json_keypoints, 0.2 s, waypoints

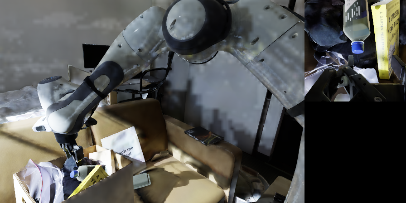R 652 331 29, 14 -13 -98, -95 -29 -10, 63. Camera 16 427 445, 76 -59 -28, -61 -79 2
{"arm": {"points": [634.2, 345.8, 146.6, 691.0, 342.7, 33.0, 612.1, 318.4, 24.6]}}

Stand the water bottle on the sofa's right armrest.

{"arm": {"points": [643.2, 350.1, 140.7, 702.5, 348.0, 28.3, 623.8, 321.9, 18.3]}}
